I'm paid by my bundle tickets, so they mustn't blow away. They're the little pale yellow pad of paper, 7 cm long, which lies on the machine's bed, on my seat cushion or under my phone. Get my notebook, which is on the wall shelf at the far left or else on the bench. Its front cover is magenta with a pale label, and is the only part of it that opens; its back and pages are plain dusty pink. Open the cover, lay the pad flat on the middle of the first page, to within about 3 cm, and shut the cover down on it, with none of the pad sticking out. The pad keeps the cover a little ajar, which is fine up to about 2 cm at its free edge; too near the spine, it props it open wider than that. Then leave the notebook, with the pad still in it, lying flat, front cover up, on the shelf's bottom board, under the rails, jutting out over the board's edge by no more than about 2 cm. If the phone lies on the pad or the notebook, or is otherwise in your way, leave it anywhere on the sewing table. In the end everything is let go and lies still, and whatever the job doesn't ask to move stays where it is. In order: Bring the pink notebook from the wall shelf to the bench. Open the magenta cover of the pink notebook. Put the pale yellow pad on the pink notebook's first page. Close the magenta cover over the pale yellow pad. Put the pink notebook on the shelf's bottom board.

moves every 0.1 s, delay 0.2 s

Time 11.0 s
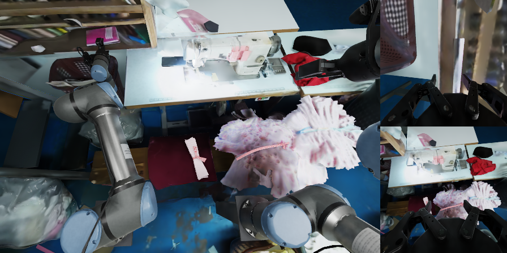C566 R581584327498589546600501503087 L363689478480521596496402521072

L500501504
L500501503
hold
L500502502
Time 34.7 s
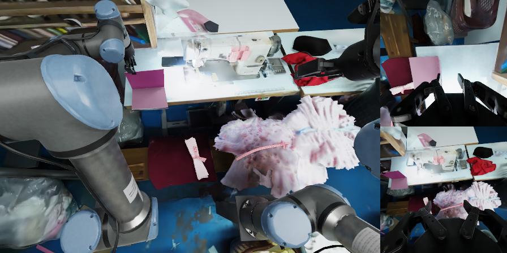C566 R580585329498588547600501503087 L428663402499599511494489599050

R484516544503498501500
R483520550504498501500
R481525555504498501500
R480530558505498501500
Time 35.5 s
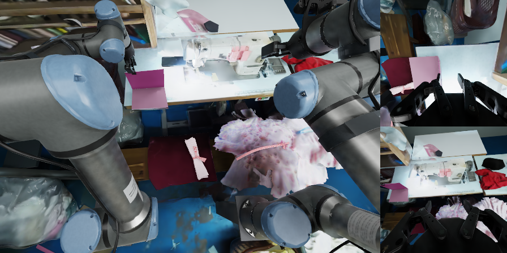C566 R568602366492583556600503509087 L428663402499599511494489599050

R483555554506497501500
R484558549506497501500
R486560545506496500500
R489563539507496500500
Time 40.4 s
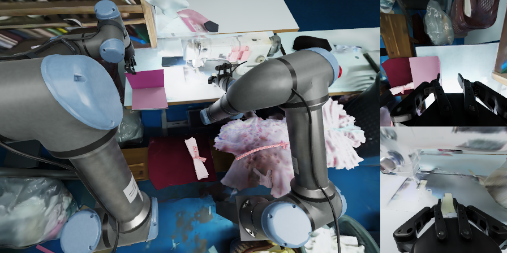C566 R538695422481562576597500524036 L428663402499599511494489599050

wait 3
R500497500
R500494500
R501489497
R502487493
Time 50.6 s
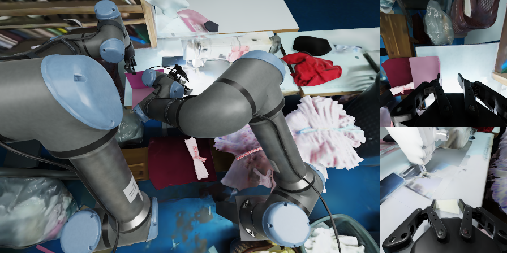C566 R499696402556572541558501419065 L428663402499599511494489599050

R501502499
R501502499
hold
hold
R501499499
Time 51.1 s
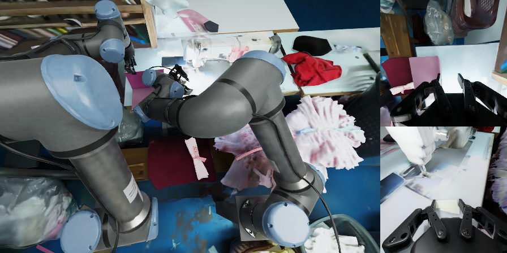C566 R499696402556572541558500419065 L428663402499599511494489599050

R501495499
R502491496
R503487494
R504485491
R503485491
R503484491
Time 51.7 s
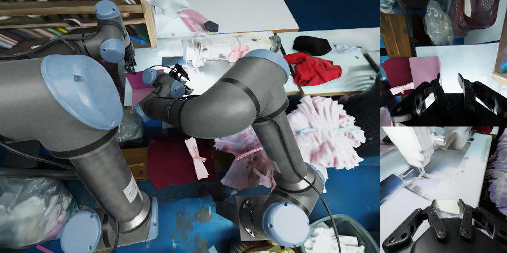C566 R501693400556572540558499419065 L428663402499599511494489599050

R503485491
R503487492
R502488492
R502487492
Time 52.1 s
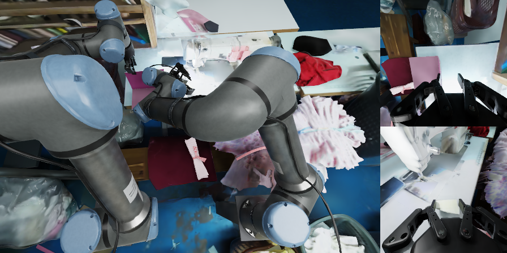C566 R502688397556572540558499419065 L428663402499599511494489599050

R503485491
R504485491
R503485491
R503485491
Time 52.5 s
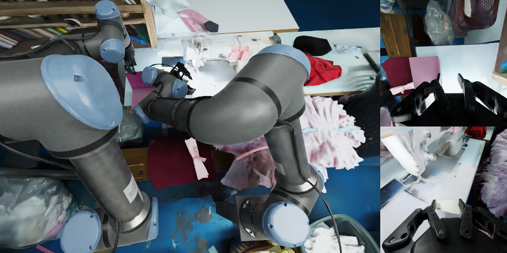C566 R503684394556572540558499419065 L428663402499599511494489599050

R502487492
R502492495
R500497498
hold
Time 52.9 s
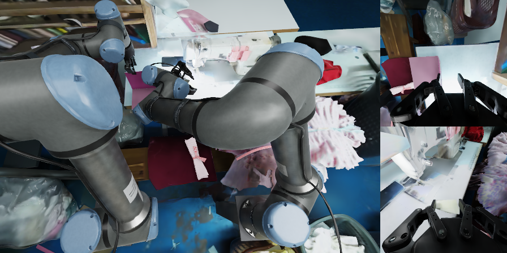C566 R504680391556572540558500419065 L428663402499599511494489599050

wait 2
R497500500
R493502500499497501490
R486505500498493502490
R478509499496489502490
R471512498496485503490
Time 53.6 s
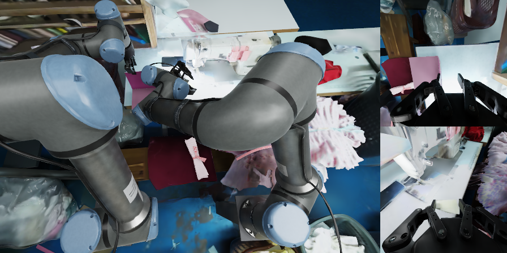C566 R502680391554573541561500421065 L428663402499599511494489599050

R465514497495482503490
R461514496495478503490
R457513494495476503490
R454512492496473503490
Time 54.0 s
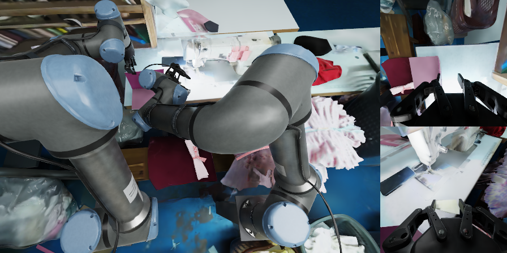C566 R490684390541578547576499435065 L428663402499599511494489599050

R452510491497472503490
R451507490499471502490
R451505488501470501490
R453502486502470501490
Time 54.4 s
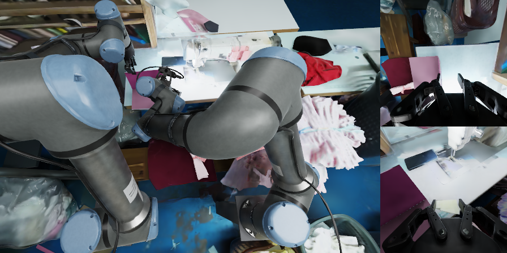C566 R473687388520581555594500465065 L428663402499599511494489599050

R455500485503470500490
R459497485504472500490
R462496485506474500490
R467494485506477500490
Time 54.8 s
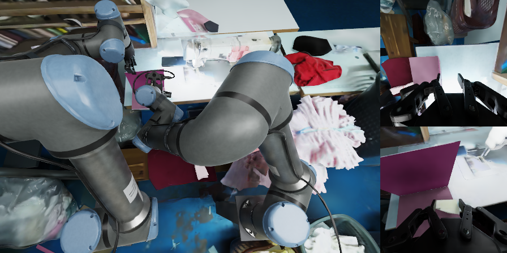C566 R456686383497579562600502502065 L428663402499599511494489599050

R472494486506480500490
R478495487506483499490
R484497490505488499490
R491499494503493499490
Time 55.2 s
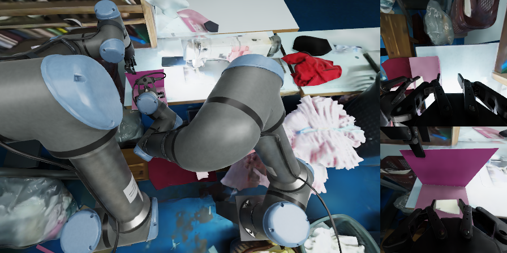C566 R445683378480574565596502528065 L428663402499599511494489599050

R497501498501497500490
R500502499
R501503500
R501502500
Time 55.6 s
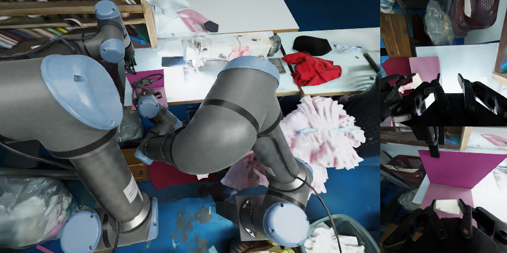C566 R443682376476572565594500534065 L428663402499599511494489599050

R501502500
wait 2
R500506503
R499511507
R498514509
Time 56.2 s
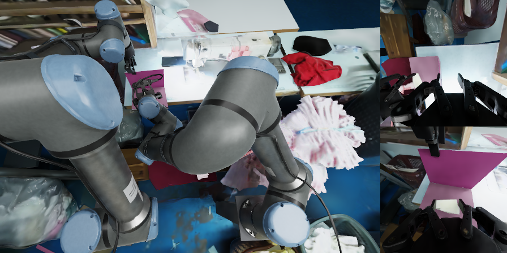C566 R443683376476572565594500534065 L428663402499599511494489599050

R498513509
R499512508
R499510507
R498509506
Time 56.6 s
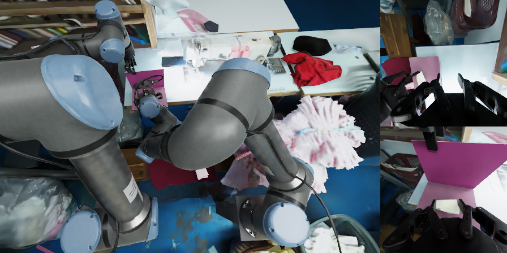C566 R443688379476572565594500534065 L428663402499599511494489599050

R498507505
R499506503
R499505501
R499503500500500500522
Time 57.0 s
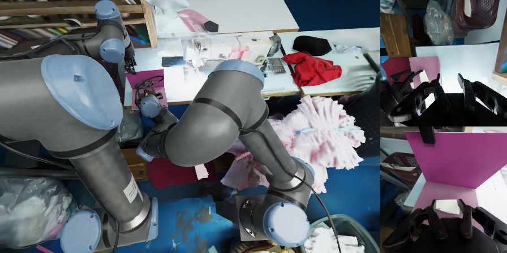C566 R443691381476572565594500534065 L428663402499599511494489599050

R499502500500500500522
R499500500500500500522
R499500500500500500512
hold
